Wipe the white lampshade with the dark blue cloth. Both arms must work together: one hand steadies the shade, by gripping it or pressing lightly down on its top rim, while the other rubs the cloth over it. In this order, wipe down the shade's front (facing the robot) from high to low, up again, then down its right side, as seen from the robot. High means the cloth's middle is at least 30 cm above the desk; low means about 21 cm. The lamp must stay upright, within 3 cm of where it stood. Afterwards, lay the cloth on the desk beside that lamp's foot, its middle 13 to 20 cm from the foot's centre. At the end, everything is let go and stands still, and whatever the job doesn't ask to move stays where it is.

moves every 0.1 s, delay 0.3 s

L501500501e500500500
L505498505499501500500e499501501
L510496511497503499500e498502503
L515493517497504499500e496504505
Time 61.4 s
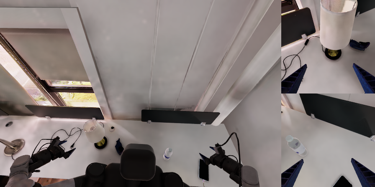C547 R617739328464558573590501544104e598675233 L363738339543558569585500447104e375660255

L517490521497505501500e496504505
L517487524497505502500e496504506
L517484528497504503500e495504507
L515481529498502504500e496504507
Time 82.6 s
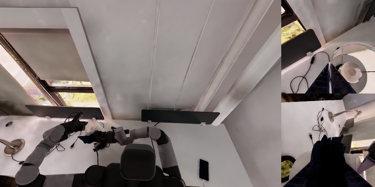C547 R396740352409540506465414537055e523689335 L384731383534566567584511447006e368669273

R501509502 L501502499
R501510502 L501502499
R501512501 L501502498
R501516501 L501502498
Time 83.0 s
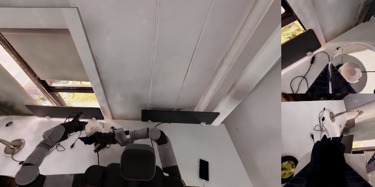C547 R397745351409541506464414537055e523693335 L384731383533566567584511447006e368669273

R501515501 L501502499
R502515502 L501502499
R502515502 L501502499
R501514502 L501502499
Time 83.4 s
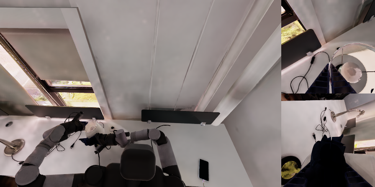C547 R397750350409541506464414537055e524698335 L384731383533566567584511447006e368669273

R501514502 L501502499
R502515502 L501502499
R502516502 L501502499
R502515502 L501502499
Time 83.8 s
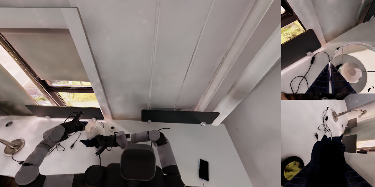C547 R397755350409540505464414537055e524703335 L384731383533566567584511447006e368669273

R502515502 L501502499
R502515502 L501502499
R502515502 L501502499
R501509502 L501502499
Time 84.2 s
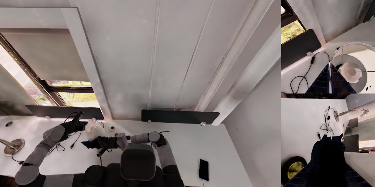C547 R397762349409540506464414537055e524709334 L384731383533566567584511447006e368669273

R501510502 L501502499
R502513502 L501502499
R502516502 L501502499
R502516502 L501502499
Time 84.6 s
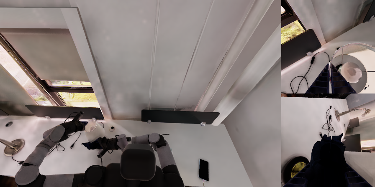C547 R398766348409540506464414537055e524713333 L384731383533566567584511447006e368669273

R502516502 L501502499
R501501502 L501502499
R501487504 L501502499
R500475505 L501502499
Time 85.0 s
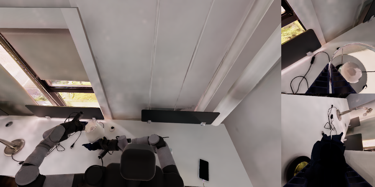C547 R398772348409540506465414537055e524716332 L384731383533566567584511447006e368669273

R499470506 L501502499
R498466507 L501502499
R497465508 L501502498
R499468507 L501502498
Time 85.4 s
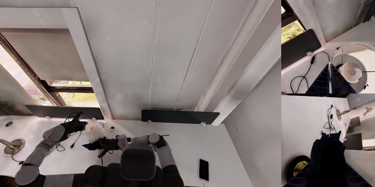C547 R398766349409541506464415538055e524711333 L384731383533566567584511447006e368669273

R500469507 L501502498
R500469507 L501502498
R499470507 L501502498
R499473507 L501502498
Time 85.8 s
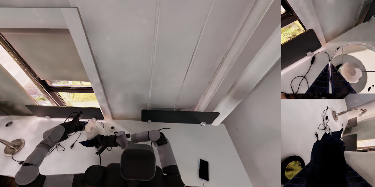C547 R397752351409540506465415538055e524699335 L384731383533566567584511447006e368669273

R500477507 L501502498
R501487505 L501502498
R501496504 L502502498
R501500503 L502502498
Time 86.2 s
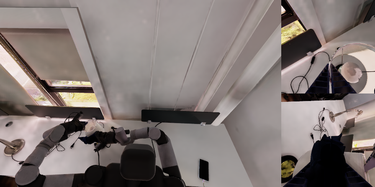C547 R397741352409540506464415538055e523689335 L384731383533566567584511447006e368669273

R501500503 L501502498
R501500503 L501502499
R501500503 L501502499
R501500503 L501502498
R500500502 L502502498
L502502498
L502502498
R506500504500503501490 L502502498
R511500506501505501490 L502502498
R514500507500505502490 L502502498
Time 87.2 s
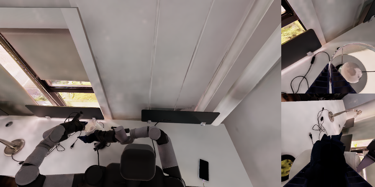C547 R397740353409541506464414537055e525688335 L384731383533566567584511447006e368669273

R510499505500504502490 L502502498
R509500506500504501490 L501502498
R510499507500505501490 L502502498
R512499509500505502490 L502502498
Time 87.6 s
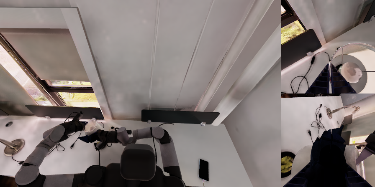C547 R402740355409539512469413539054e530693336 L384731383533566567584511447006e368669273

R513499510500505502490 L502502498
R511499506500505502490 L502502498
R508499506500504502490 L502502498
R505499506500503503490 L502502498
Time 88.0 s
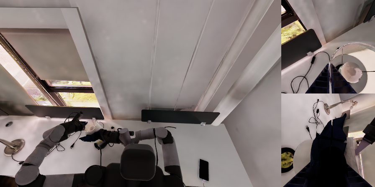C547 R406740358409537518472413540054e534697337 L384731383533566568584511448006e368669273

R504499509500503503490 L502502498
R504500509500504502490 L502502498
R504499509500504502490 L502502498
R501499508500503502490 L502502498
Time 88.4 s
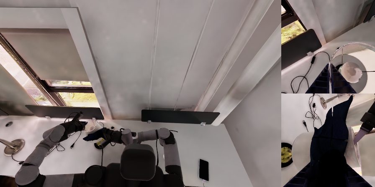C547 R410741363409535525477412541054e538703337 L384731383533566568584511448006e368669273

R500499510500503502490 L502502498
R501498512501504503490 L502502498
R504498515501504502490 L502502498
R505498514500504502490 L502502498
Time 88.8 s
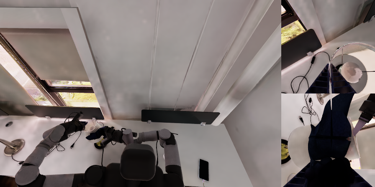C547 R411741367410533530481411542054e539706336 L384731383533566568584511448006e368669273

R502502507500502502490 L502502498
R501509503 L502502498
R501513502500501501490e501521494 L502502498
R501513502e501524493 L502502498
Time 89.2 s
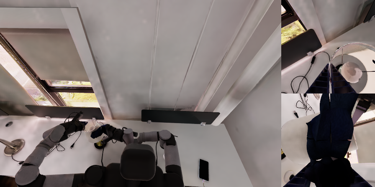C547 R414742373412531535486410542054e540711335 L384731383533566568584511448006e368669273

R500513501499501501490 L502502498
R500508501 L503502498
R499509498 L503502498
R499511497 L502502498
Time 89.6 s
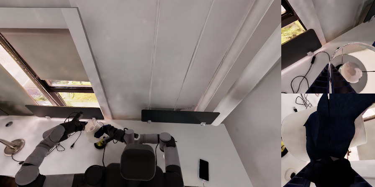C547 R415747375412530537487410542054e540716334 L384731383533566568584511448006e368669273

R499514496e500520492 L502502498
R499515496e500521491 L503502498
R499513497 L503502498
R500512497 L503502498
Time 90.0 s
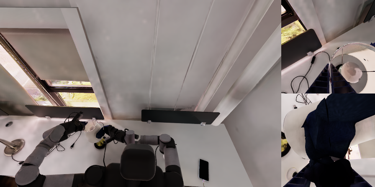C547 R416752376412530538486410541054e541722332 L384731383533566567584511448006e368669273

R499509497 L503502498
R499510496 L502502498
R499512496e499518490 L502502498
R499514496e499520488 L502502498
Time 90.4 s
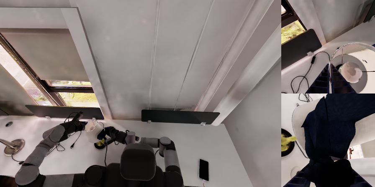C547 R416758376412530538487410542054e541728329 L384731383533566567584511448006e368669273

R499511497 L502502498
R499508497 L503502498
R499508497 L502502498
R498507497 L502502498
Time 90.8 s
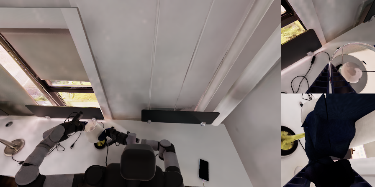C547 R417763376412530537487410542054e541733326 L384731383533566567584511448006e368669273

R498507496e498512491 L502502498
R498505496e498512491 L502502498
R498503497 L502502498
R498502498 L502502498
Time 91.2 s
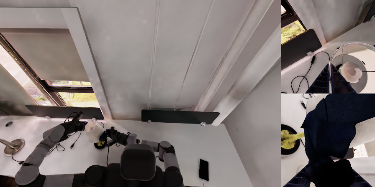C547 R418767376412530537487410542054e541735324 L384731383533566567584511448006e368669273

R498503498 L502502498
R498503497 L502502498
R498502497 L502502498
R498502497 L502502498
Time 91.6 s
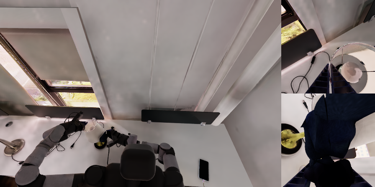C547 R418769376412530537487410542054e541738322 L384731383533566567584511448006e368669273

R497502497e498508493 L502502498
R498502497e498509492 L502502498
R498501497 L502502498
R498500498 L502502498
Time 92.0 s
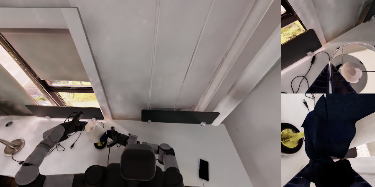C547 R418771376412531537486410541054e540739321 L384731383533566567584511448006e368669273

R497500498 L502502498
R497500498 L502502498
R497501497 L502502498
R498501497 L502502498
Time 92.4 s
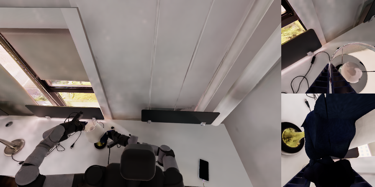C547 R419773376412531537487410543054e540741319 L384731383533566567584511448006e368669273

R498502497 L502502498
R497500497 L502502498
R497498497 L502502498
R496497497 L502502498
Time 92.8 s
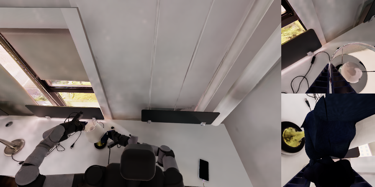C547 R419774376412531537487410543054e540742319 L384731383533566567584511448006e368669273

R496497497 L502502498
R496497497 L502502498
R500500500500500500490 L502502498
R500500500 L502502498
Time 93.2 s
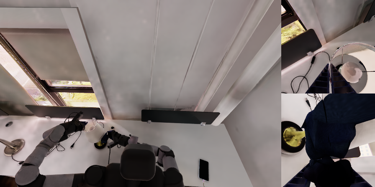C547 R419775376413531537487411543054e540742319 L384731383533566567584511448006e368669273

L502502498
L502502498
L502502498
L502502498
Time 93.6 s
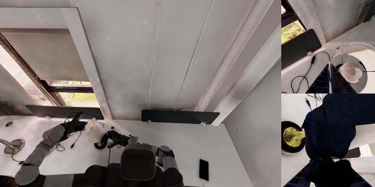C547 R419775376412531537487410543054e540742319 L384731383533566567584511448006e368669273

L502502498
L502502498
L502502498
L502502498
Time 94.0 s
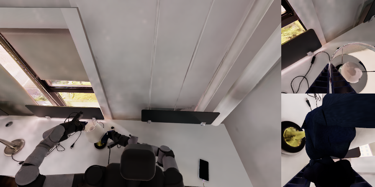C547 R419775376413531537487411543054e540742319 L384731383533566567584511448006e368669273

L502502498
L502502498
L502502498
R500501499498500500490e500499501 L502502498
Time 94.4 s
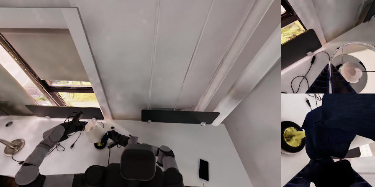C547 R419775376413531537487411543054e540742319 L384731383533566567584511448006e368669273

R500507496493500501490e501497503 L502502498
R502514492487501501490e502495505 L502502498
R505522489481502500490e502492507 L502502498
R508528488476504500490e503490509 L502502498
